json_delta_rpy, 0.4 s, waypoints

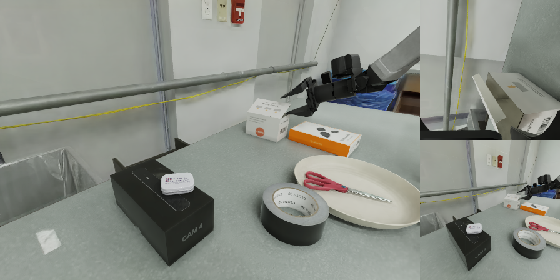R 538 -145 128, 93 3 -36, -35 -20 -92, 59. Camera 280 565 317, 59 -69 -42, -76 -65 0

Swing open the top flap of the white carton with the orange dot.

{"arm": {"position": {"x": 5.9, "y": 13.3, "z": 8.5}, "rotation": {"roll": -9.1, "pitch": -1.3, "yaw": 4.0}, "grip": 0.72}}
